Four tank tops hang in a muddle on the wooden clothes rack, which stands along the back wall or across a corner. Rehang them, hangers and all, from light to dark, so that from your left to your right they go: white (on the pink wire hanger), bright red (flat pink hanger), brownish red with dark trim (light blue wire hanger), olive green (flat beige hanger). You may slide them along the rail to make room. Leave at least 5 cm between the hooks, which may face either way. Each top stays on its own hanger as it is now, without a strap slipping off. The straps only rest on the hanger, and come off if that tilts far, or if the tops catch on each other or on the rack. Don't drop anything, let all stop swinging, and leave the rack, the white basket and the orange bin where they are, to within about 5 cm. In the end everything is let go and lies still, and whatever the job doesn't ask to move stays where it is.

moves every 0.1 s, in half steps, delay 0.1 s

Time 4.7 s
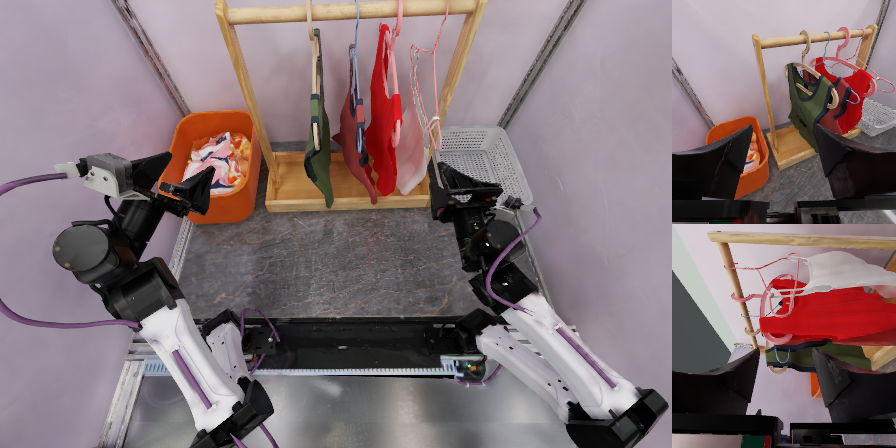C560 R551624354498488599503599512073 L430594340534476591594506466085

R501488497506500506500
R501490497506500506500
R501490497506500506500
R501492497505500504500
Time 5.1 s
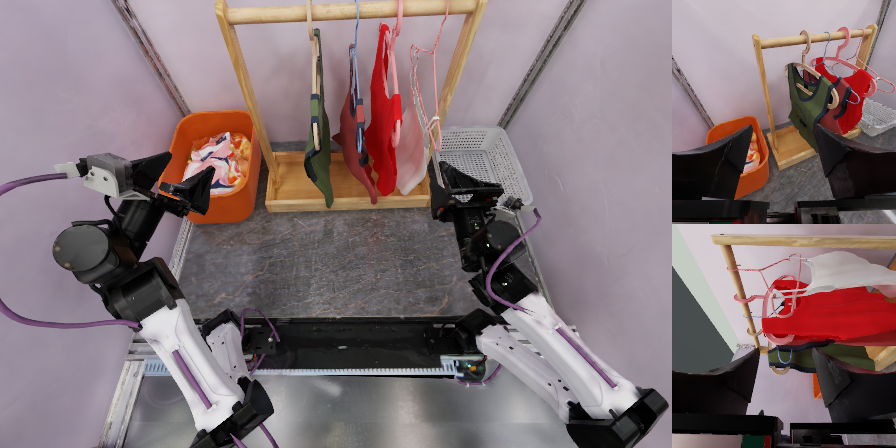C560 R552624354498487599501599513073 L430594340534476591594506466085

R498492496
R498494496
hold
hold
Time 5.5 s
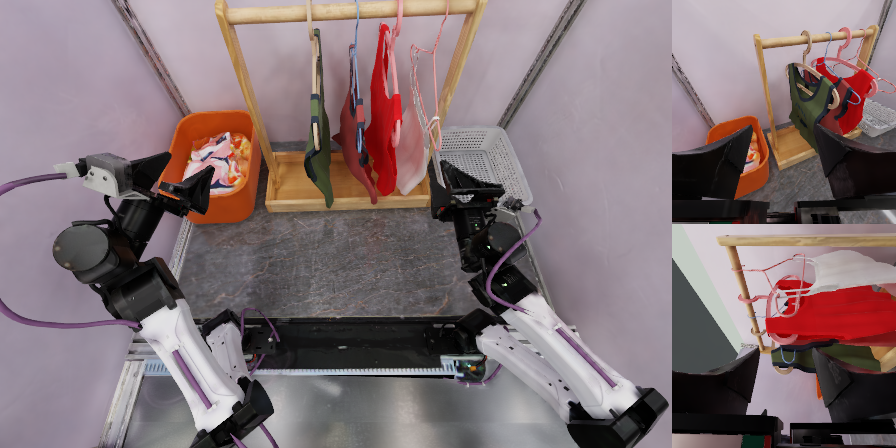C560 R551623354498485599500599515073 L430594340533476591594505467085

hold
hold
hold
hold
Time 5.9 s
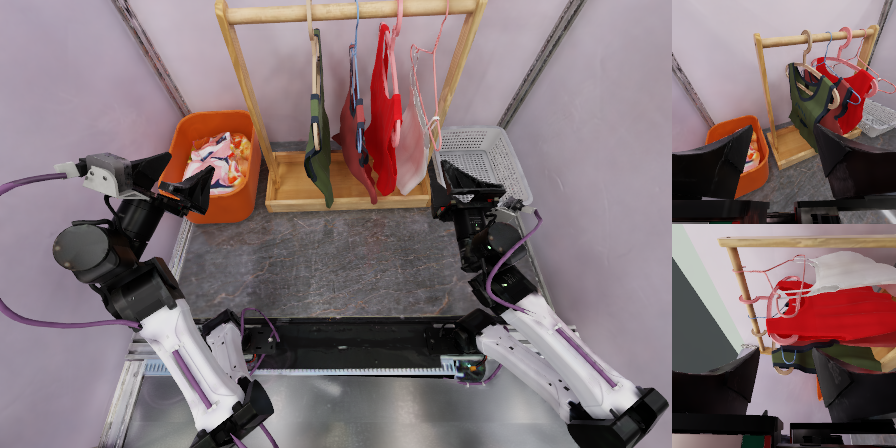C560 R552622354499485599499599515073 L430594340533476591594505467085

hold
R502502512
R504502523497500499500
R506500545496500500500
R510494563493498499500
R504482566
R499462556502492504500
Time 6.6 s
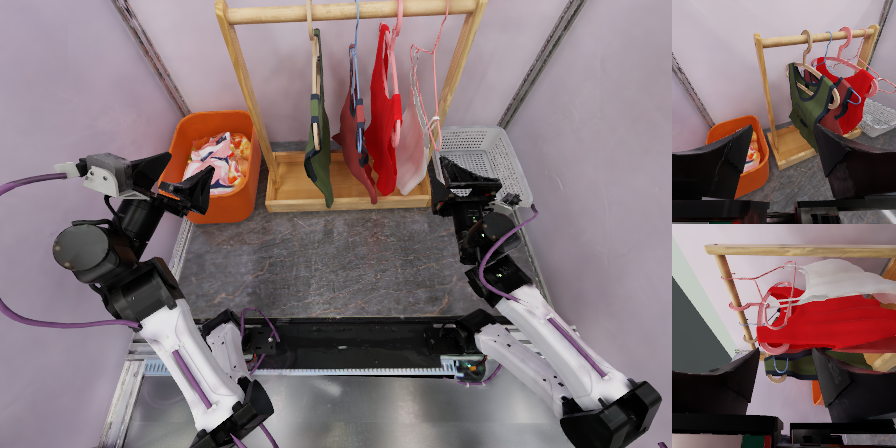C560 R554627361502491600502600509073 L430594340533476591594505467085

R490454544507490505500
R492444539512492505500
R495444541512494505500
R497446540512496505500
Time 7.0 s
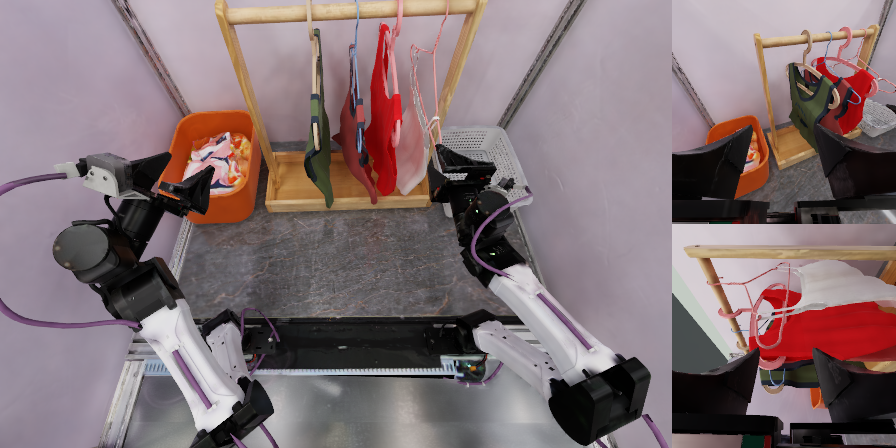C560 R553627369500494600502600506073 L430594340533476591594505467085

R499450528512496505500
R501452522511498503500
R502452520511498503500
R502454517511498503500
